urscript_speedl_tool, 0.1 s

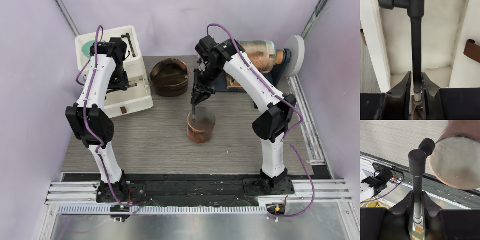R 29 677 467, -44 90 -1, 90 44 -4, 11. L -273 707 565, -32 93 16, -27 -25 93, 11. Camera 909, -3 87 49, 100 4 0

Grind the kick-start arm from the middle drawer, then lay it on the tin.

speedl(in_tool([-0.001, 0.011, 0.038, -0.13, 0.01, -0.05]), a=5) # right
rq_move(255) # right
speedl(in_tool([0.000, 0.000, 0.000, 0.00, 0.00, 0.00]), a=5) # left
rq_move(255) # left
